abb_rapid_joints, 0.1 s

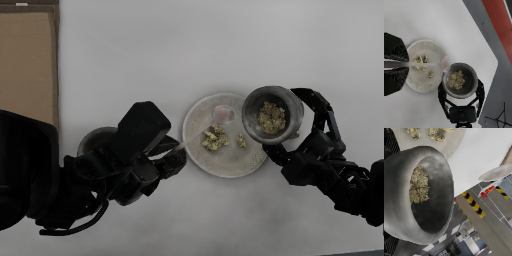R joints -78 -63 131 -91 -28 -14 -34, 526 -280 73, 85 38 -36, 51 -46 73, 89. L joints -52 39 -66 -124 84 50 36, 402 -72 166, 44 -59 -67, -79 -62 3, 9. Camera 148 4 915, 36 -13 -92, -5 -99 12
T_ROB_R: MoveAbsJ [-77.6,-63.0,130.8,-91.1,-28.3,-13.8,-34.2], vmax, fine, tool0;
T_ROB_R: g_MoveTo 88.8;
T_ROB_L: MoveAbsJ [-51.5,39.4,-66.0,-123.7,84.1,49.6,35.6], vmax, fine, tool0;
T_ROB_L: g_MoveTo 9.3;

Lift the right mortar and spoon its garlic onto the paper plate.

T_ROB_R: MoveAbsJ [-80.1,-59.5,130.9,-88.3,-22.8,-10.2,-33.5], vmax, fine, tool0;
T_ROB_R: g_MoveTo 47.4;
T_ROB_L: MoveAbsJ [-56.7,28.4,-65.3,-116.1,101.1,57.4,53.4], vmax, fine, tool0;
T_ROB_L: g_MoveTo 0.0;
